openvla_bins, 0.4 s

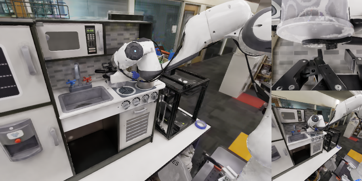R -148 -140 824, -42 3 91, -89 18 -42, 44. Camera 931, 5 -87 -49

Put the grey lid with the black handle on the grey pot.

142 131 100 127 127 128 199
